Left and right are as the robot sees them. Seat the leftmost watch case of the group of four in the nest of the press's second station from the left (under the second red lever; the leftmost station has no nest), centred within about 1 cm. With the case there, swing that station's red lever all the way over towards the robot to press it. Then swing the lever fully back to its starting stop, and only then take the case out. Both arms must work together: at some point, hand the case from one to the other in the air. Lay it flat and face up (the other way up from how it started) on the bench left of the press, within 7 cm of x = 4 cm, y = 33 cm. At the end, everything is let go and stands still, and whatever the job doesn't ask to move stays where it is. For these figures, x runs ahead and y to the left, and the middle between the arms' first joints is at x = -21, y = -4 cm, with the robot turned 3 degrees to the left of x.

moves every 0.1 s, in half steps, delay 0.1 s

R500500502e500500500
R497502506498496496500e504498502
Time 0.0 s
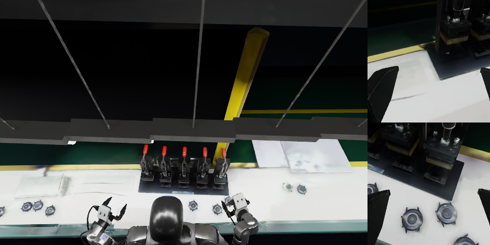C556 R554760315470558576593499537082e552758254 L417763314537528589592499462082e432773252

R493506511499490492500e506496505
R488508519500482486500e509492507
R483510526500478482500e513490510
R476514534500472478500e517486512
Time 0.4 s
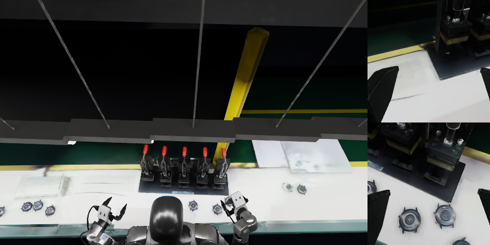C556 R553761317469560573590495543082e553758254 L417763314537528589592499462082e432773252

R468516537501468476500e519484514
R459520540503462474500e520480516
R449522541505458476500e520478516
R439526537506456479500e520478518
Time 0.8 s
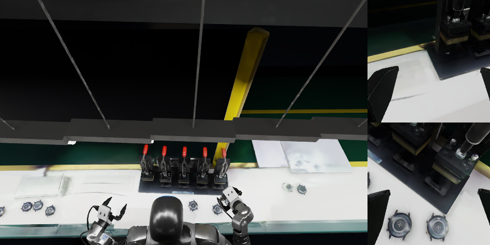C556 R548764324465565567579482559082e556755257 L417763314537528589592499462082e432773252

R432528535508454483500e520476520
R422530529510454487500e520474520
R415532521509454491500e520472522
R410534510510454497500e518472522
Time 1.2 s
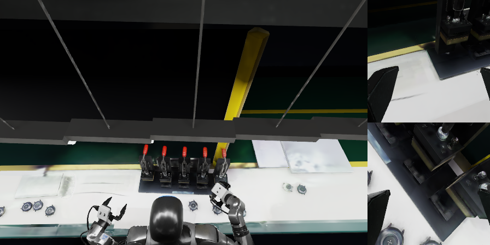C556 R536770329456568559558472576082e559750260 L417763314537528589592499462082e432773252

R410536498510458503500e518470520
R411536488507462511500e516468520
R414534476502468516500e514468522
R421532467500474522500e512468519
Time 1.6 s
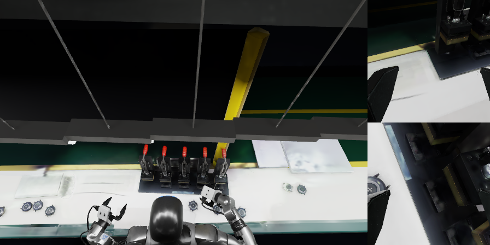C556 R522777329442565549538469587082e563744263 L417763314537528589592499462082e432773252

R432528460497482524500e510468517
R444524457495488526500e510466517
R457520455493496527500e508466517
R471516456489504527500e506466515
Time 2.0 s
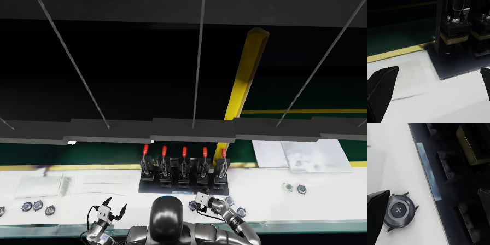C556 R511783322430559541532475591082e565739267 L417763314537528589592499462082e432773252

R483514458487512525500e505468513
R496510463485516522500e503470512
R508510469486520519500e503470512
R517508474486524515500e501472510
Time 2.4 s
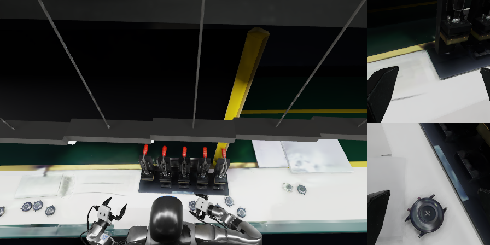C556 R509787315426554541540486591082e565733269 L417763314537528589592499462082e432773252

R523506476486528513500e501474510
R528506481487528509500e499476508
R530506483489526507500e499478508
R530504487491524505500e499482506
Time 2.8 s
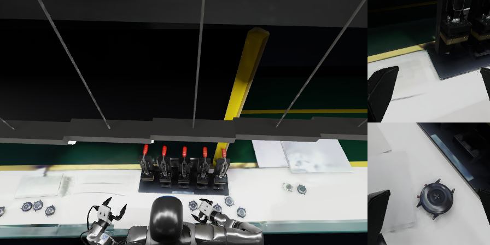C556 R514788311430553548554495584082e566728270 L417763314537528589592499462082e432773252

R527502489492520503500e500484504
R521502492494516501500e500486504
R515500496496510500500e500492502
R506500497e500496502
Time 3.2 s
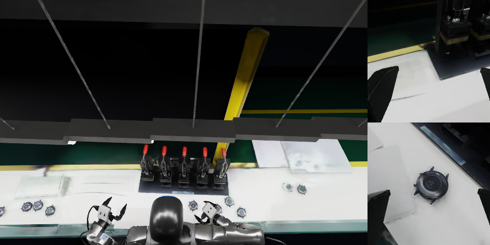C556 R518789309435554553563498578082e565726271 L417763314537528589592499462082e432773252

hold
hold
hold
hold
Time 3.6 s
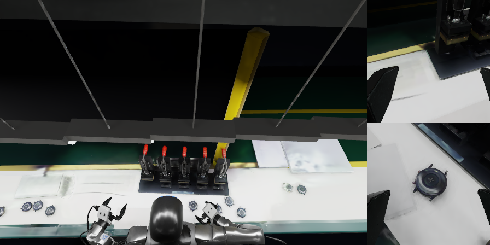C556 R519789309436555554564499577082e565725271 L417763314537528589592499462082e432773252

hold
hold
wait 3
R482520516504506504500
R466540532509512509500
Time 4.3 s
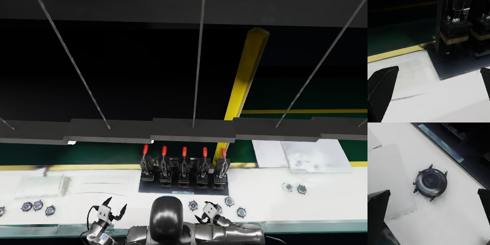C556 R518789309436554555564499577082e565727271 L417763314537528589592499462082e432773252

R457558539511516511494
R464566536509514505494
R477562522504508500500
R491554511
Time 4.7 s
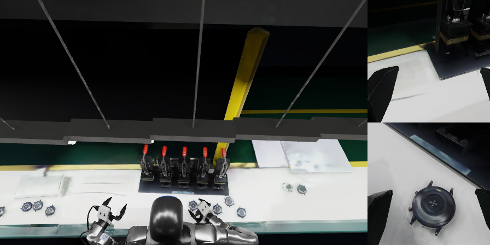C556 R510797316437544564572501570077e563743268 L417763314537528589592499462082e432773252

R500542502
R498532502
R498518500
R498508500
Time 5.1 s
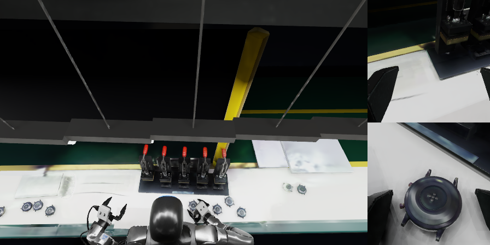C556 R510804317439546564573500569076e561750268 L417763314537528589592499462082e432773252

R498502500502498500491
R496500500502498500491
R496500500502498500482
R496500500502500500482
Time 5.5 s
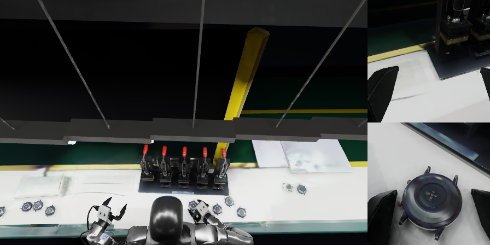C556 R510805317439546564572500569065e561750268 L417763314537528589592499462082e432773252

R498500500502500500482
R500500500500500500482
R500500500500500500482
R502500500500500500491
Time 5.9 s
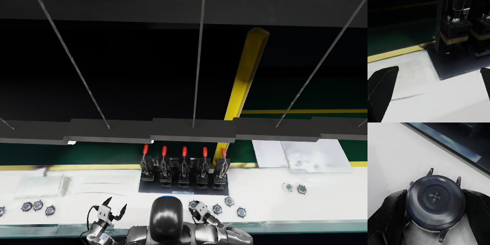C556 R510805317438545564572499569050e560751268 L417763314537528589592499462082e432773252

R502500500500500500491
R502500500500500500491
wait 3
R499474506500496500490 L517458524501512488495
R497448512500492500490 L535418548502524478495
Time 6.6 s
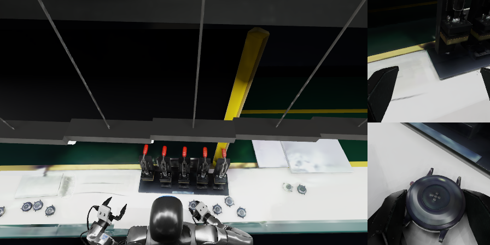C556 R510804317438545564572499570050e561750269 L417762314538528588592498461081e430772254

R460438536500500500490 L551384566504534468492
R425442558502510504490 L557384565501536460494
R396462567500520504490 L557386567499536460491e433430615
R392480566498526502490 L559390569497536459493e458426620
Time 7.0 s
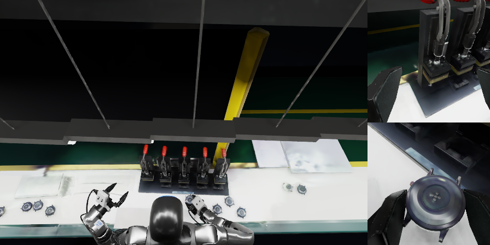C556 R502795325439544566573498569050e560750274 L425741326557516581582488444073e416765270

R385500553496534498490 L580412574501526474488
R389514542494538495490 L598434578505512489491
R404520529497536494490 L622460574511504505486
R424522528497532492490 L631468573519496514490
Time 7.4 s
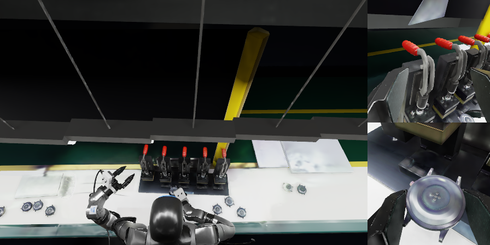C556 R481794335453544577585502552050e544766283 L438725340566503575574482436059e414755290

R458514515501520492490 L619480566518492518489
R481502510503508494490 L604484558518490520493e531490542
R498496504504500496490 L560490537511492513500e505490511
R492490501 L530492518507496507500
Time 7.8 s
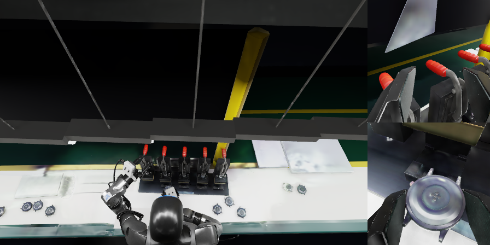C556 R475797337464547581591499541050e532772285 L457721351563502578578495437046e422754303

R490488501 L507492505
R490488501 L502490502
R490488501 L498490502
R492492501 L500490502
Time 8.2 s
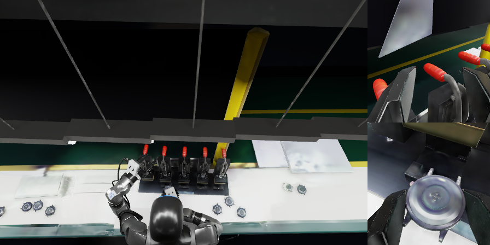C556 R475797337464547581591498541050e532772285 L459721352562502578578497438046e421754303

R494494501 L498492502
R496496500 L498496502
L500498500
hold
